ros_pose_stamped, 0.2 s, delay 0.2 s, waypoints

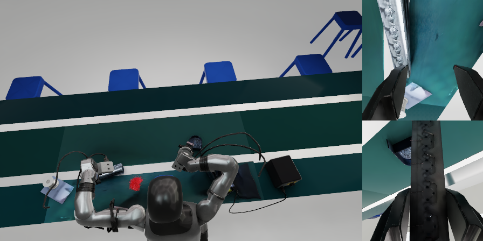R 309 -91 189, 56 -15 -82, 52 83 21, 35. L 220 349 147, -2 9 -100, -97 -23 0, 51. Camera -98 -43 1153, 51 -3 -86, -9 -100 -2
right_pose: {position: {x: 0.3088, y: -0.0909, z: 0.1891}, orientation: {x: 0.292, y: 0.907, z: 0.016, w: 0.303}}
right_gripper: {position: 0.0347}
left_pose: {position: {x: 0.2198, y: 0.3487, z: 0.1470}, orientation: {x: -0.782, y: 0.621, z: 0.038, w: 0.028}}
left_gripper: {position: 0.0509}

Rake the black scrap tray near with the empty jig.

right_pose: {position: {x: 0.3056, y: -0.0706, z: 0.1741}, orientation: {x: 0.369, y: 0.908, z: 0.070, w: 0.185}}
right_gripper: {position: 0.0000}
left_pose: {position: {x: 0.2209, y: 0.3487, z: 0.1464}, orientation: {x: -0.781, y: 0.622, z: 0.042, w: 0.028}}
left_gripper: {position: 0.0518}
